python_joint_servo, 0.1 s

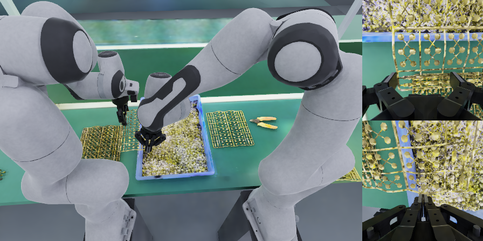R joints 13 15 44 -138 20 149 -5, 232 154 113, -26 22 -94, -5 -97 -22, 1. L joints -3 2 -1 -150 0 148 41, 418 268 103, -6 0 -100, -100 -1 6, 85. Camera -236 50 858, 63 -4 -77, -7 -100 0
right.servo_j([0.223, 0.255, 0.775, -2.405, 0.342, 2.607, -0.087])
right.gripper.move(0.001)
left.servo_j([-0.058, 0.029, -0.011, -2.619, -0.007, 2.587, 0.708])
left.gripper.move(0.085)

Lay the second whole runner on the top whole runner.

right.servo_j([0.154, 0.188, 0.804, -2.465, 0.427, 2.611, -0.191])
right.gripper.move(0.000)
left.servo_j([-0.096, 0.037, -0.047, -2.612, -0.017, 2.569, 0.646])
